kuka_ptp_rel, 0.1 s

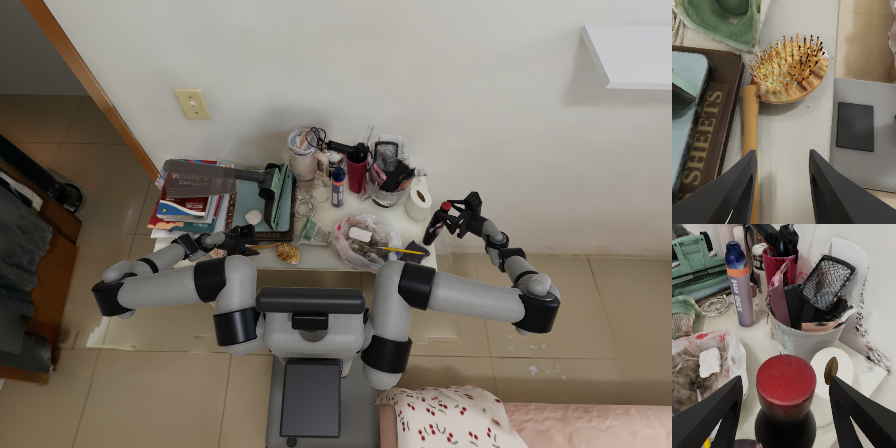R joints -27 100 -55 -100 75 -35 -48, 417 -363 239, 63 71 -31, 75 -67 0, 55. L joints -20 85 -50 -109 25 -15 -43, 334 233 71, 13 -71 -70, -99 -17 -1, 33. Camera -176 -39 1235, 47 1 -88, 4 -100 1

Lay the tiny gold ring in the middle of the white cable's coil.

R: GRIP(55.3)
L: GRIP(34.1)
